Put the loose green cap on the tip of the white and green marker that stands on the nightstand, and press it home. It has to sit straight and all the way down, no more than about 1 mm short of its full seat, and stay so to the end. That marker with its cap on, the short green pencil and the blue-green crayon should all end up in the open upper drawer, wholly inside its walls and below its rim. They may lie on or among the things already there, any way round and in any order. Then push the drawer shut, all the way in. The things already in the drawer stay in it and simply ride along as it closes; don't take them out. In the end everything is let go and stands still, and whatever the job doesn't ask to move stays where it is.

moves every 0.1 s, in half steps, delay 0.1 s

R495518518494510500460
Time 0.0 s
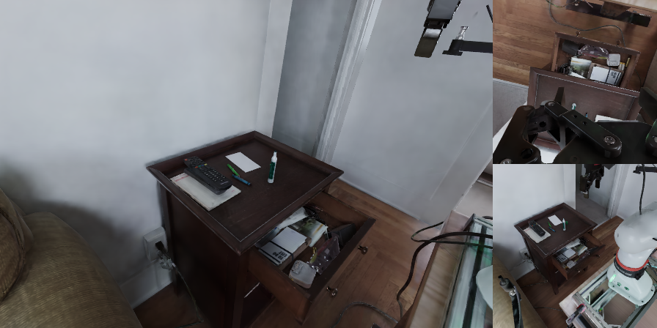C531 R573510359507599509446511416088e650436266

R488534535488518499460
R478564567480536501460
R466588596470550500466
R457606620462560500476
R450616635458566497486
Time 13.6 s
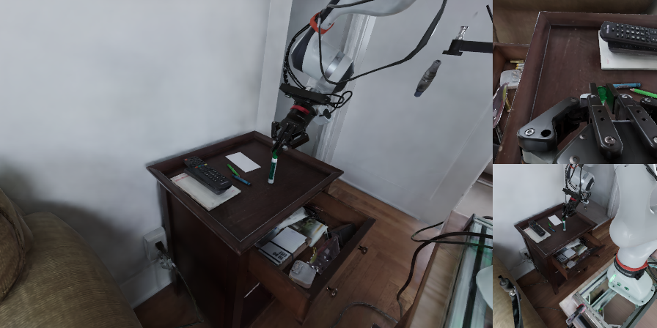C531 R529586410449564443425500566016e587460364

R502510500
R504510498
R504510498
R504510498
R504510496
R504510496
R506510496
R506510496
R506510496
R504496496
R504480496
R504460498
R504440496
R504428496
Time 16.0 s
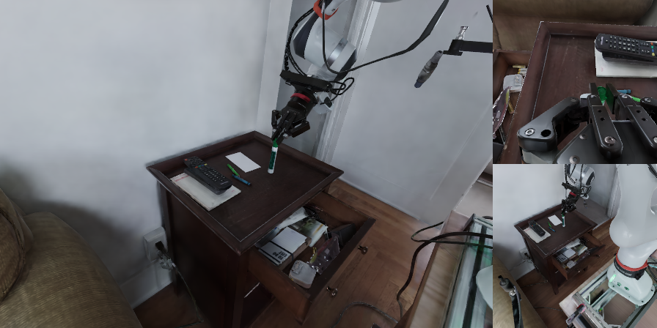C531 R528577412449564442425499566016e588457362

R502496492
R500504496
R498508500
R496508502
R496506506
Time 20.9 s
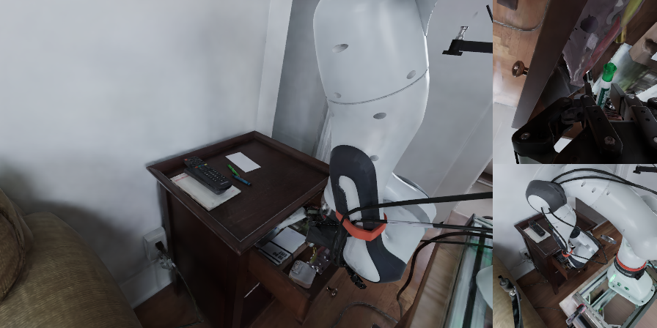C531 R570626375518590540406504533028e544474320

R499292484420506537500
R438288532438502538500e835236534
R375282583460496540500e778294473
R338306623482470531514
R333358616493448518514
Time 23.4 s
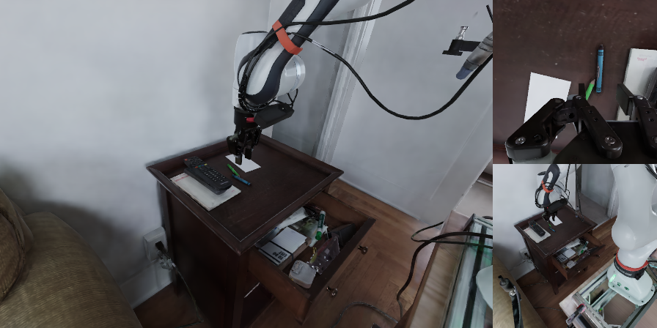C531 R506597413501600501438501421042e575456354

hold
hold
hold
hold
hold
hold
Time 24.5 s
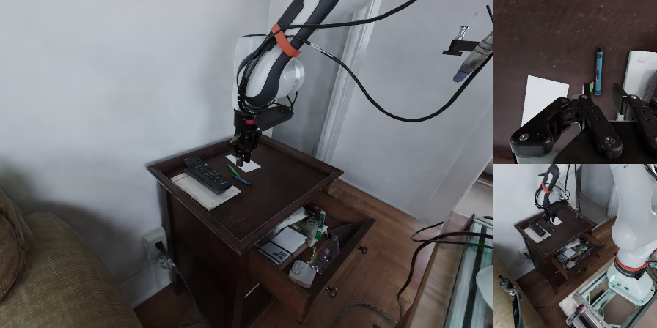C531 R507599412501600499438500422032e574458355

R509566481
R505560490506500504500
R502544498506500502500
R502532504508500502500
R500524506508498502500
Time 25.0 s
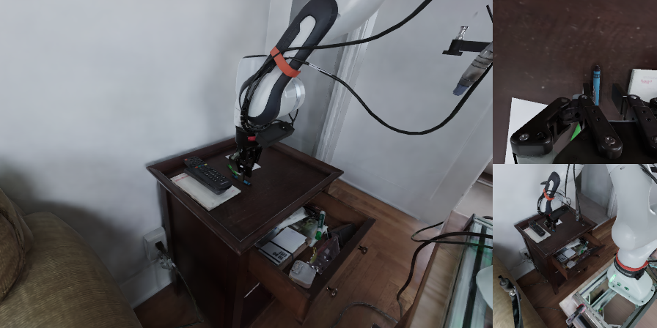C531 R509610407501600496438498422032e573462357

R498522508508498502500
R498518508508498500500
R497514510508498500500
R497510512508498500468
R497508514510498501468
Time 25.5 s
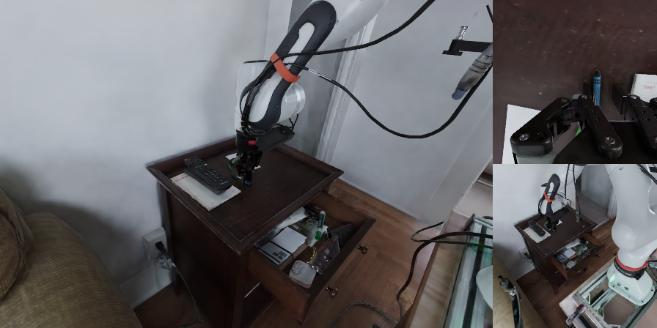C531 R509612407501600496438497422030e572464358

R495508512510498501472
R495508512510498501482
R498508508508498500492
R498506506506500500494
R502506502502502500494
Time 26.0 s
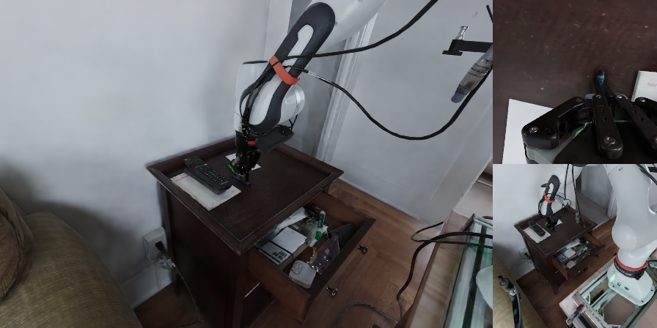C531 R508612408501600499439500421006e571464357

R502506500502504500494
R504506500
R504506500
R504506498
R504506498
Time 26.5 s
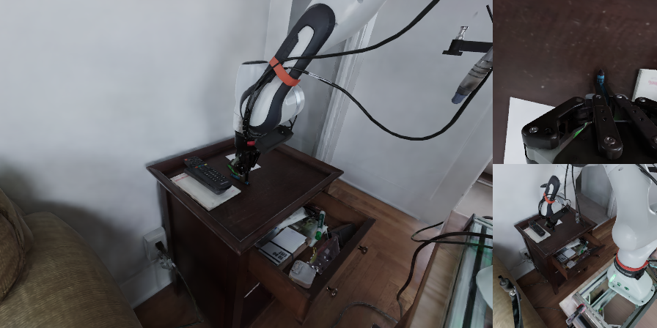C531 R508612409501600500439501421006e571464357

R504506498
R504506498
R504506498
R506482496
R508456494
R534428468
R562400442498504500494
R600402404498506500494
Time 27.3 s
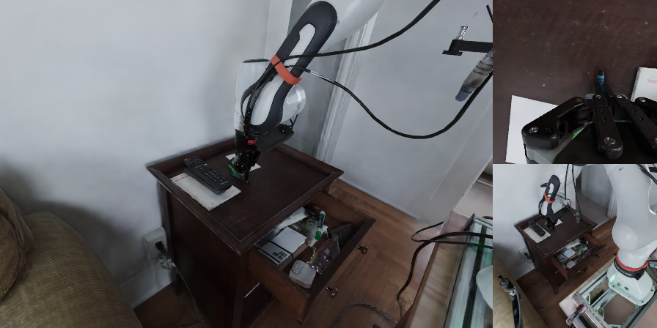C531 R509610408500600501438501421006e572461355

R630412376496508500494
R649428355496510500494
R657438347496510500494
R659442347498512498494
R659442349498512498494
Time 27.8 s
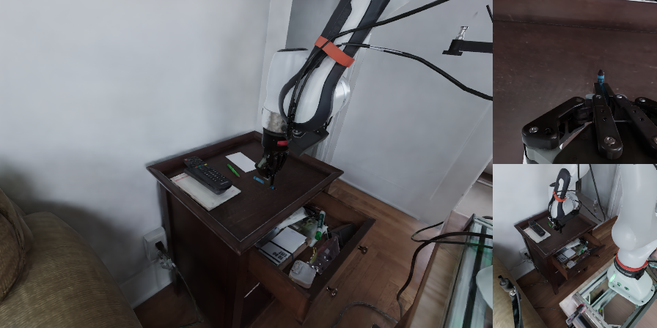C531 R528602389500600500435500424006e580445346

R655444353500510498494
R653448357500510498494
R631486380502508500494
R610522400502508500494
R566566438
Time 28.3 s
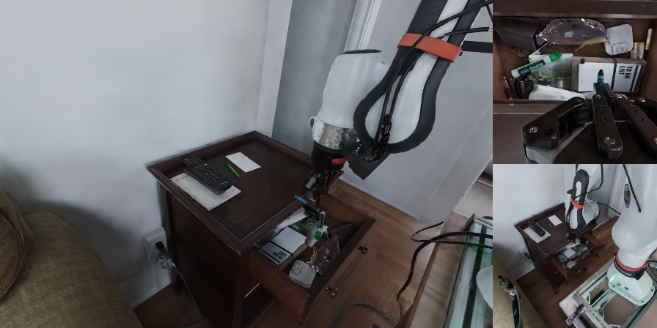C531 R553599365499600500430500428006e587435336

R528596470
R500622496
R489638513
R487630521
R487618521
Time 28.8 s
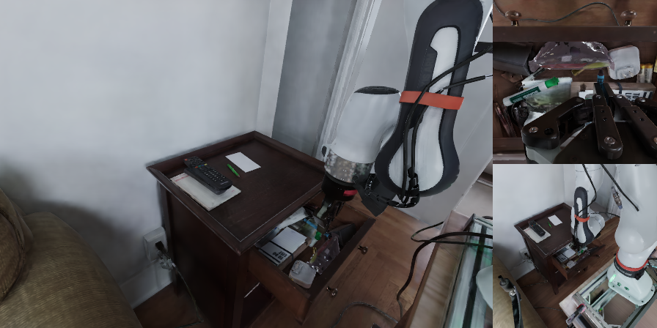C531 R558614359498600500429499429006e575446343

R487590519
R487568517
R489540513
R493520510
R496506506500502498515
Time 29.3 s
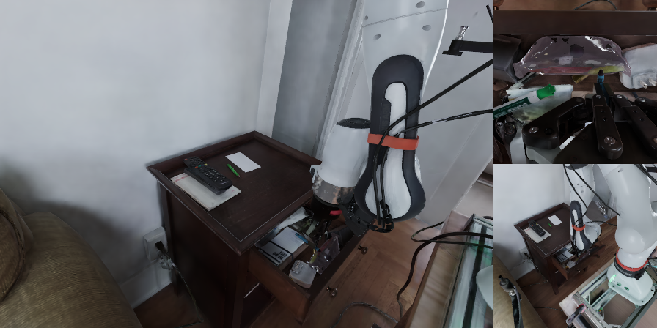C531 R556629362499600500430499429006e566461350

R498500504500502498515
R498498502500502498514
R498498502500502496505
hold
hold
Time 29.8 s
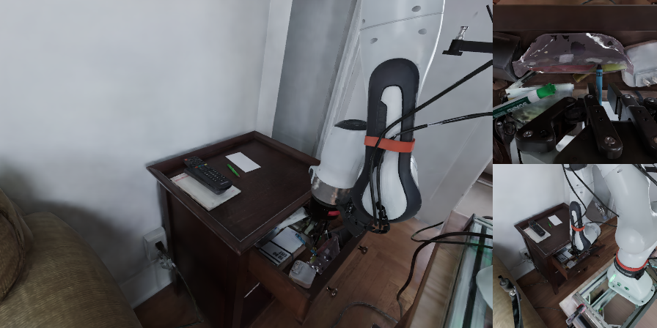C531 R556630363499600500429500429021e565462351

hold
R504498498
R504498498
R502496500
R500496500
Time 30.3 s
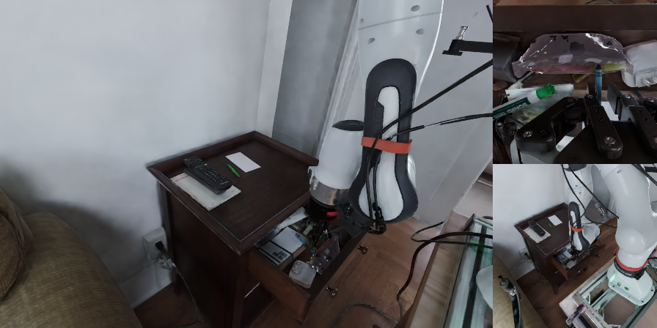C531 R556630362500600500429501430021e565462350

R500494500
R500494500
R502494500
R502496500
hold
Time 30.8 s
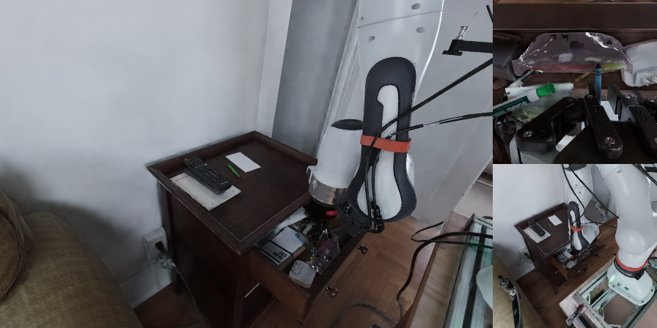C531 R555630363501600500429501429021e565461349

R504498498
R504498498
R504476496
R504452496
R506410494
R508376492
R509346490
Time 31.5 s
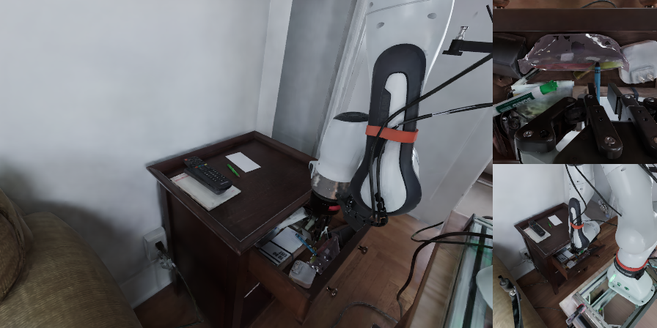C531 R556624362501600500429501430021e569455347

R511328489
R489334513500502502519
R468346540502504502519
R439394580502508502516
R417442609504512502506
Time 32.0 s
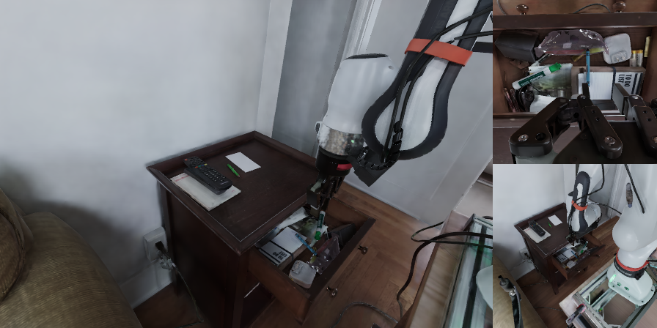C531 R553597365501600499428500431037e588434335

R394484624502514502500
R378512631498514502500
R370528632496516500500
R365538638496516500500
R363544640496518500500
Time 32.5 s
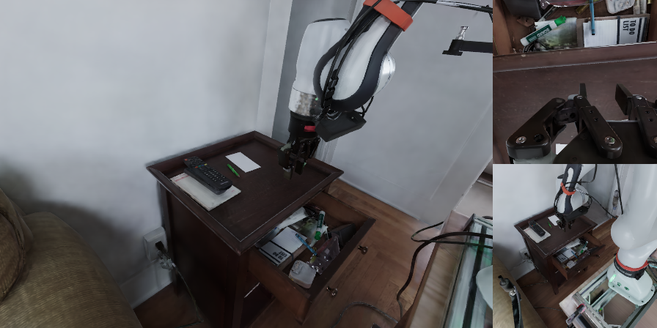C531 R537588386500600501423501436040e590434336

R361546640498520500500
R359546638498520500500
R357546638498520500500
R364548634500520500500
R372552631500520498500
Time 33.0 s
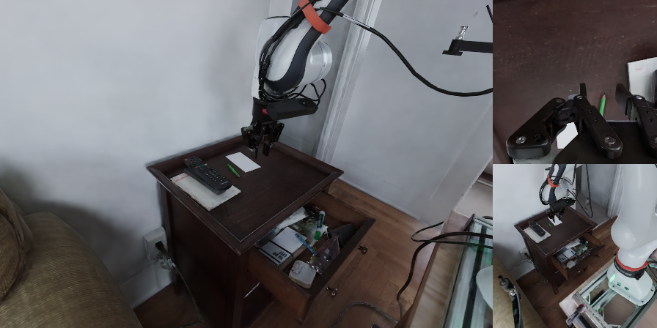C531 R516589410500600499418499442040e581447349

R395562606502516498500
R417568585502512498500
R444564557502510496500
R464552536502508496500
R476540525502508496500
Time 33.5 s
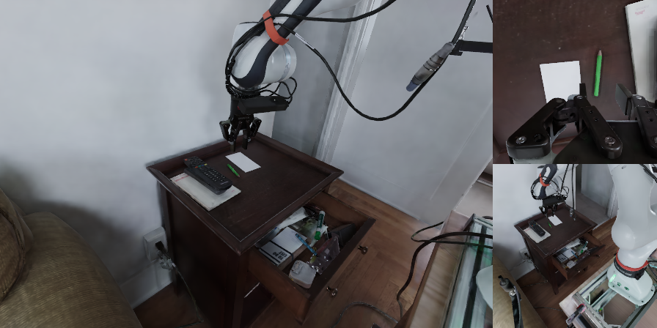C531 R502593424499600498416498446040e574461357

R483530517504508496500
R487526513504508496500
R487526509504506496500
R490526507502506496500
R494520506
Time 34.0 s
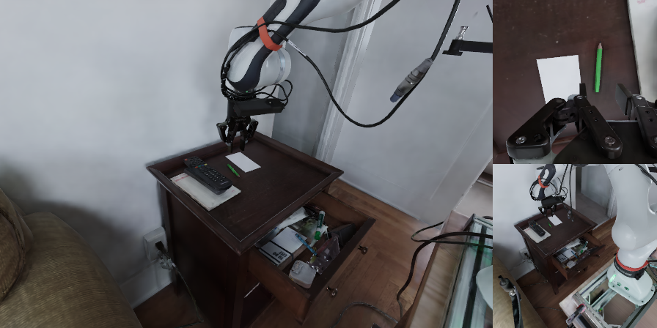C531 R500596426500600499414499448040e572465358

R498512506
R502502506
R504496504
R504494500
R502496498
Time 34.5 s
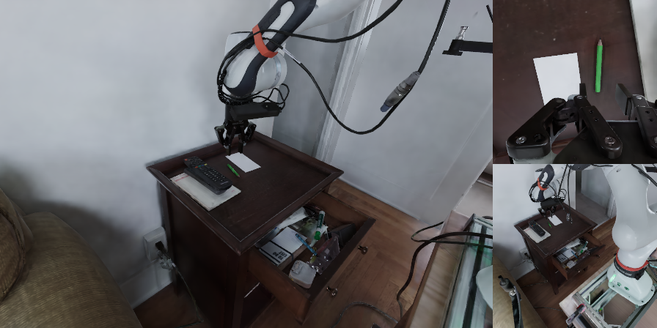C531 R499598427501600500413500450040e570467358

R504496496
R504496496
R502496496
R502496496
R502496496
R502496496
R503514488500498500492
R503532482500498500492
R503552476500498500494
R499568476
R495570486
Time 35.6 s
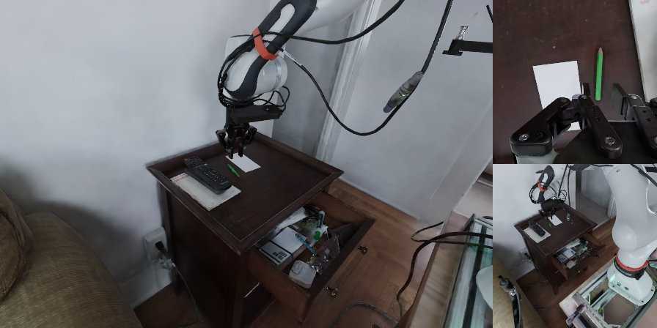C531 R500601424502600498414501449032e569468358

R490566493506498504500
R490552501506500504500
R492542508508500504500
R491534511508500504500
R491530511508500504500
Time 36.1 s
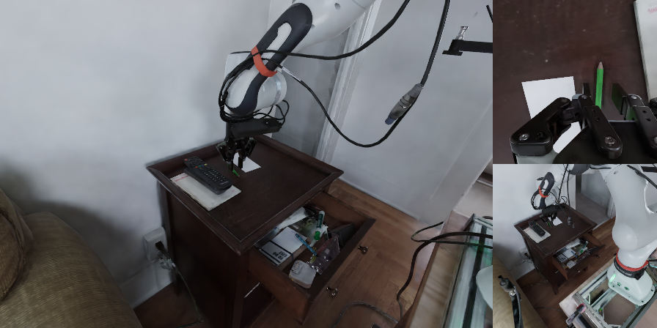C531 R501610421502600497414500449032e568472359

R491526511506500504500
R491520513506500502500
R491518513506500502468
R491516515506500502468
R489516515506500502472
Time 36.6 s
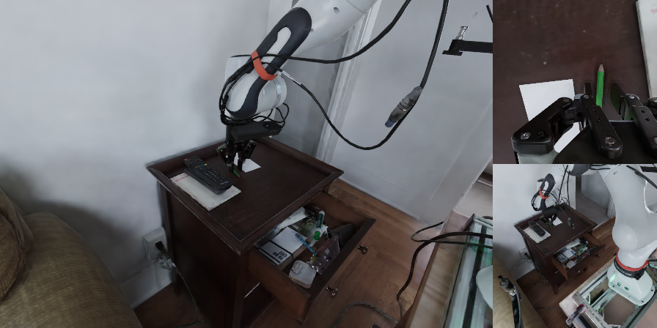C531 R501611421502600497414500449028e568473359

R489516515506500502482
R491514513506500502492
R493512510
R496510506
R498510502
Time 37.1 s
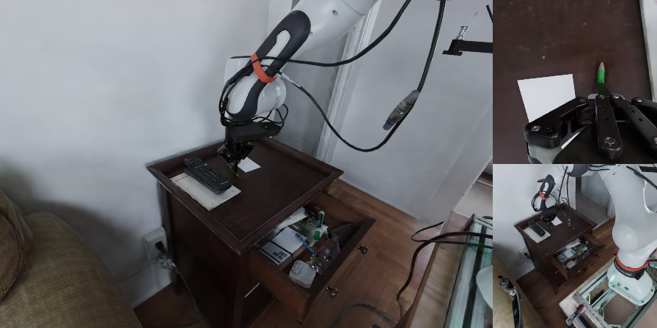C531 R500612422501600499414500449000e567474360

R500510500
R500510500
R502510500
R502510498
R502510498
R502510498
R502510498
R502510498
R502510498
R502502498
R502494498
R502494498500500500526
R502494498500500500526
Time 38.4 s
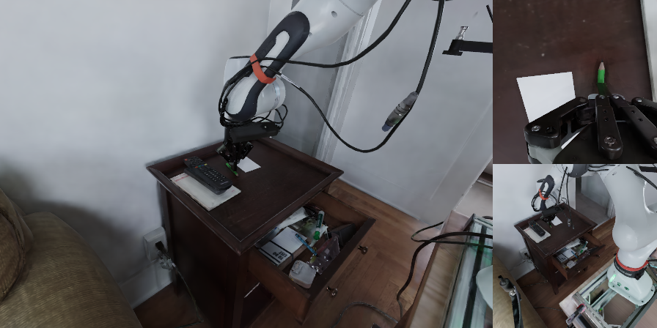C531 R499612423501600500414500449002e567474359

R500496500500500500523
R498494502500500500513
R498494504
R498496504
R498500502
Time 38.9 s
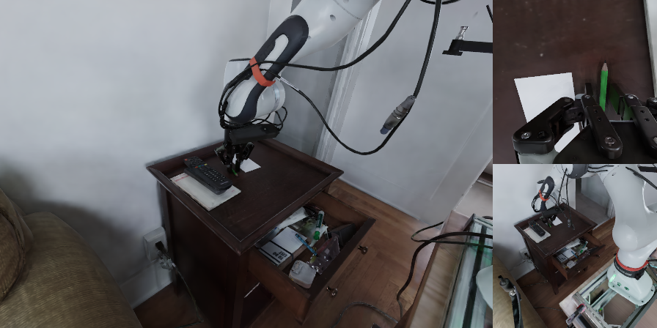C531 R499613423500600500414500449027e567475360

R500504500
R500502500
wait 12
R500504498498500500474
R500504498498500500474
R502504498498500500477
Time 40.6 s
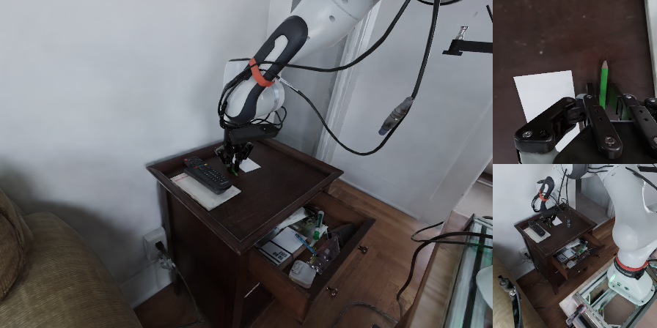C531 R499613424500600501414500449018e567476360

R502502494498500500487
R502498492498500500494
R502498492498500500494
R502498492498500500494
R502498492
R502498492
R502498492
R502498492
R502498492
R502498492
R502498492
R502498492
R502498492
R502498492
R504474492
R505452490
R522420465498498500494
R538390438498494500494
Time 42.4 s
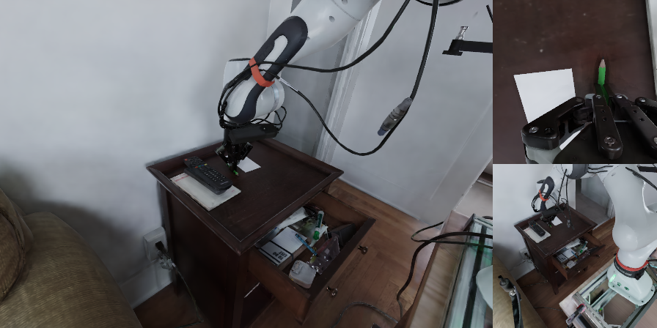C531 R498613424500600501414500449006e567474359

R566392394498492500494
R593404357498488500494
R614422333498486498494
R625436321498484498494
R629440317498484498494
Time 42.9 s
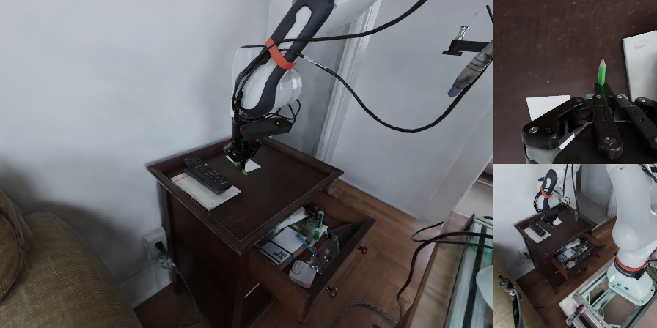C531 R507604409500600501417500444006e572459353

R629440319498486500494
R627440321500486500494
R627438323500486500494
R627440325500486500494
R624440329502486500494
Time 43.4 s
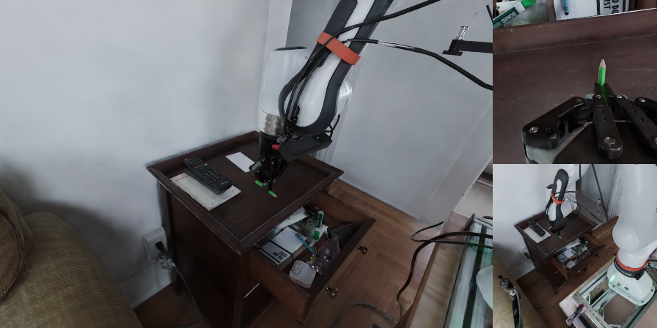C531 R525601380500600499422500437006e579443342

R622448333502486500494
R620456337502488500494
R600498372504490500494
R578538404504492500494
R545574449
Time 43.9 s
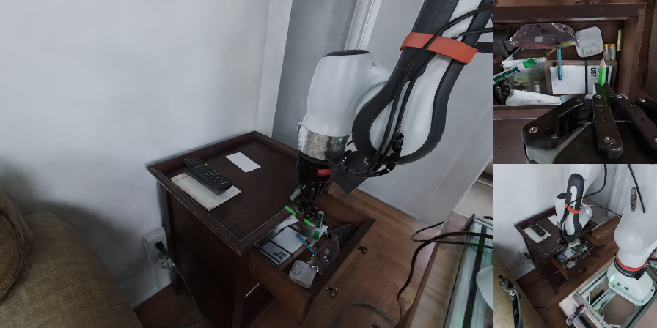C531 R542599353500600499428500431006e582435332

R519600477
R502616500
R493626512
R491614515
R489596515
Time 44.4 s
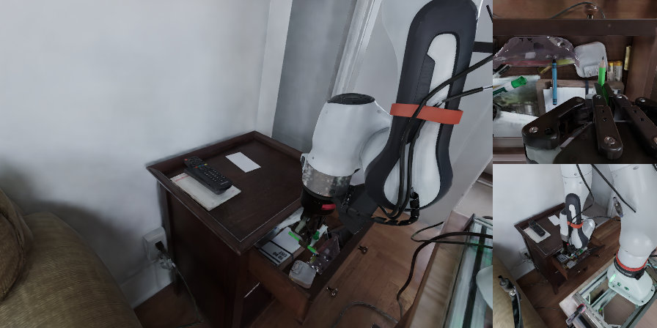C531 R545616350500600500429500429006e566448335

R491570511
R489546509
R494522506
R496504504
R498492500500504500515
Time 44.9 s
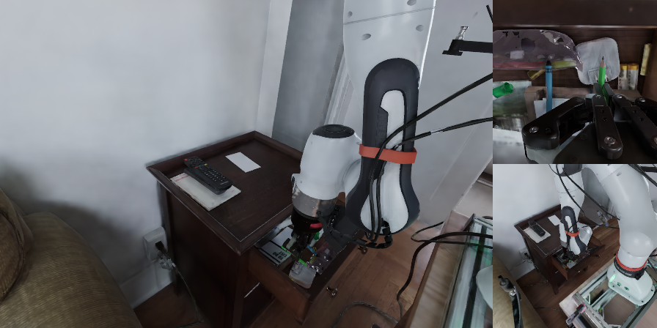C531 R543630352500600500430500429006e557462341

R500488498500504500515
R502486498500504500514
R502486496500502500505
R502486496
R502486496
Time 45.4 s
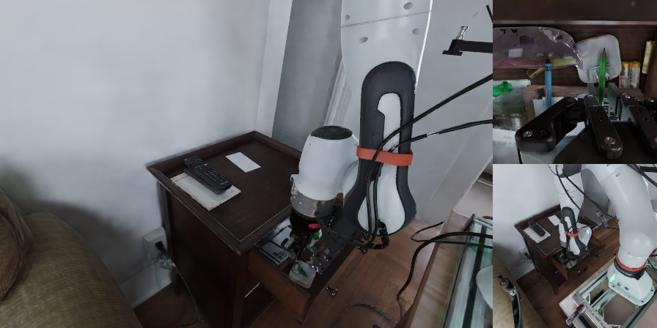C531 R543631352500600500429500429021e557462341

R502486494
R502486494
R502488494
R502492496
R502496500
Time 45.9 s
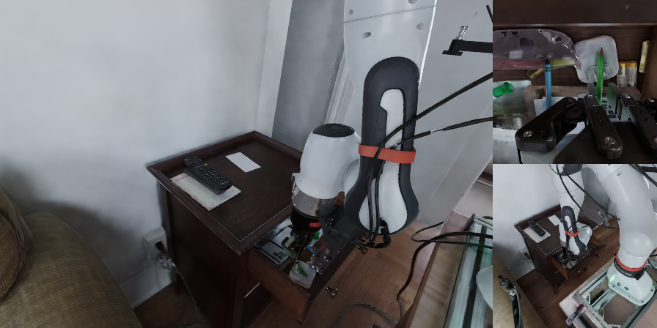C531 R543629352500600500428500430021e558461340

R502500500
R502504502
R502504502
R502504502
R502504502
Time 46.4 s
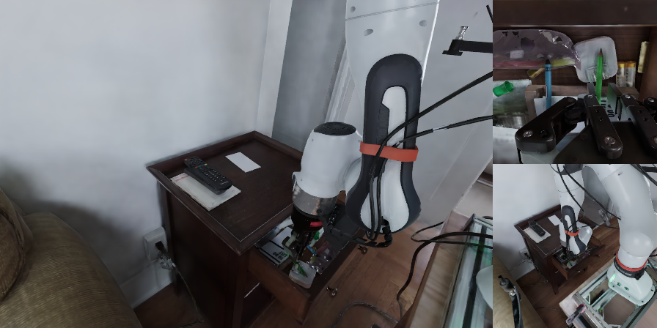C531 R543628352500600500429500430021e558460340

R502504502
R502504500
R502504502
R502504502
R504480498
R508454492
R531416490500502500487
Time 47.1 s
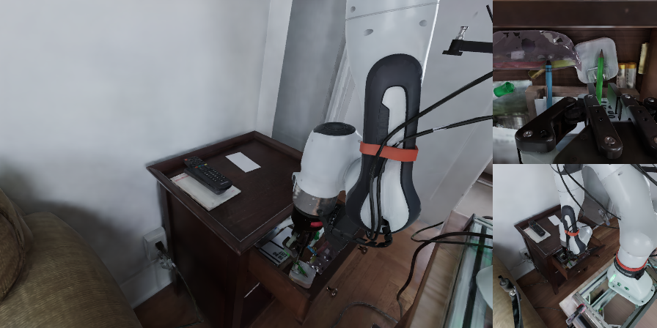C531 R543628351500600500429500429021e559459340

R555382487500500498487
R604394500498500498490
R643418515496500498500
R673448524494500498500
R685472527492500498500
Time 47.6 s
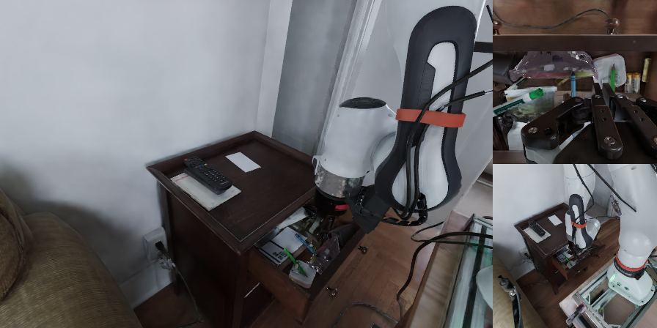C531 R558615352503600499429502430008e569447339

R679484529494500500500
R669488528494500502500
R653506527
R641524526496498504500
R597566518498498506500
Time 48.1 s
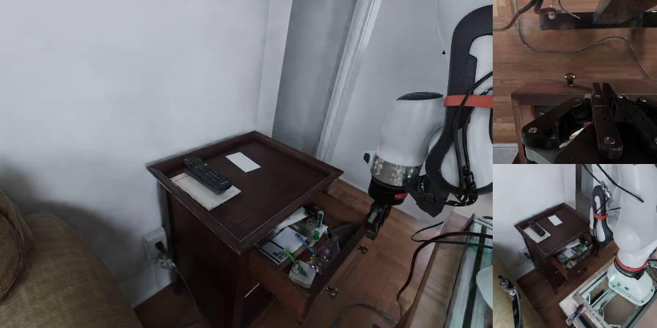C531 R593613359509599494428502430008e583446350

R556602509500498506500
R520620505500496506500
R502628502500496504500
R494614502
R492594504
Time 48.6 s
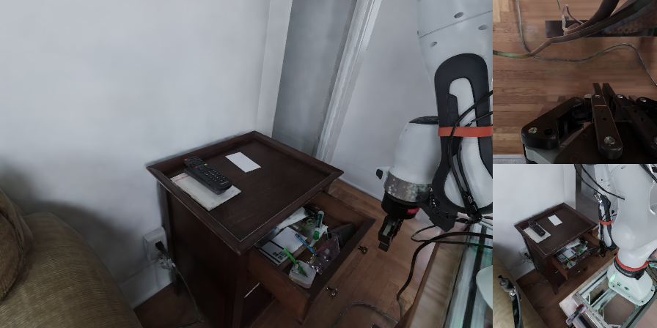C531 R604627360508599492429501429008e584462363

R490564505504502506500
R490538507504502506500
R488520507504504506500
R488510507504504506500
R486506505504504506500
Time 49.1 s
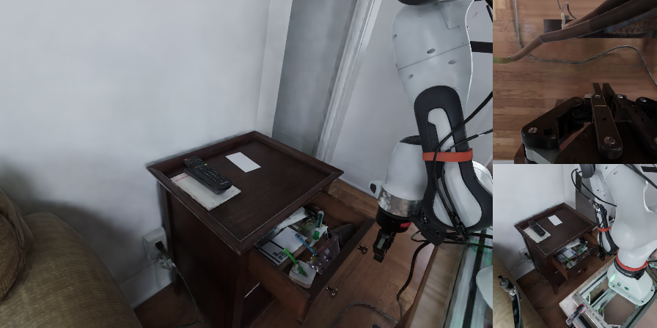C531 R605636360509599492430500428008e580474368

R488506503504504506500
R490506501504504504500
R494506500
R496504498e506504504
Re506500502
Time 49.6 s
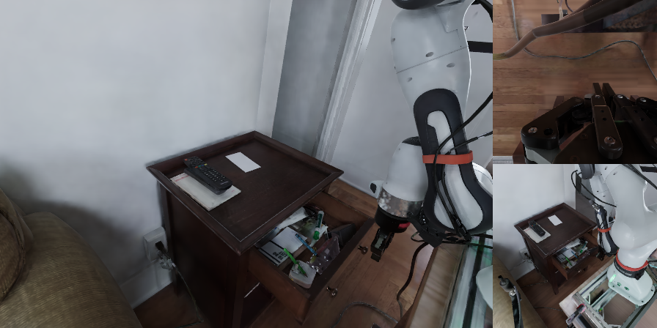C531 R603637360506600494429500430008e580475368

hold
R504498502
R508496502
R506496502
R504496500
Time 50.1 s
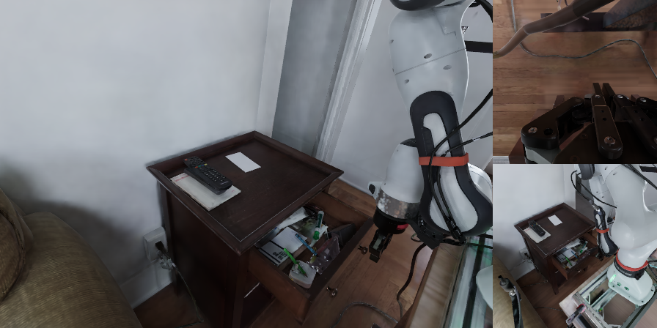C531 R602637360506600494429501430008e579476368

R502496498
R500496498
R498496498
R498496498
R498496498
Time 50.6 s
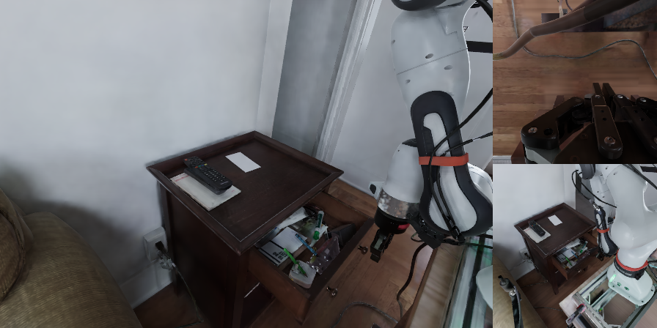C531 R603637360506600494429500429008e580476369

R500496498
R500496498
R500496500
R500496500
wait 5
R493500510
R483500519502500502500
R468502534506500504500
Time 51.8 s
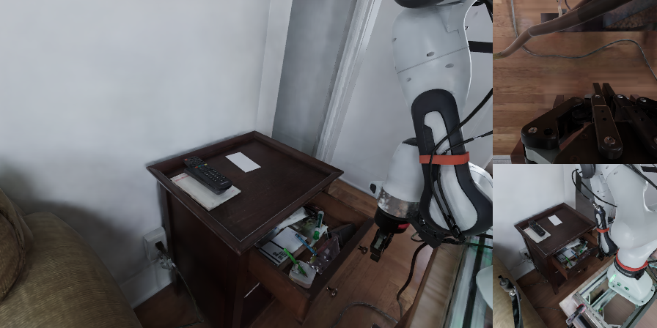C531 R602637361506600494429500429008e581475369

R457504546508500508500
R442506561509502511500e512496505
R429506574513502515500
R415506589517500517500
R408504597519500519500
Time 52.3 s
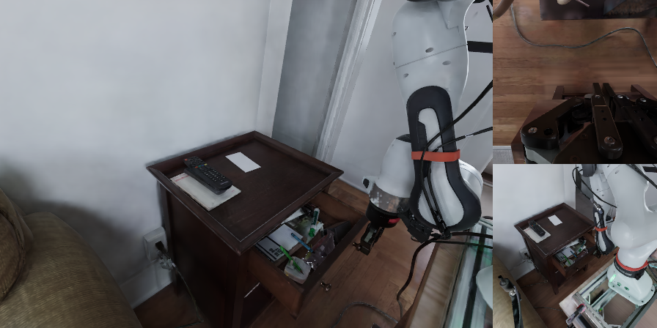C531 R596636367502600498429500430008e581473368

R404504600521500519500e511508509
R404504600521500521500e515512513
R408504597521500521500
R412504593519498521500
R427504578517498519500
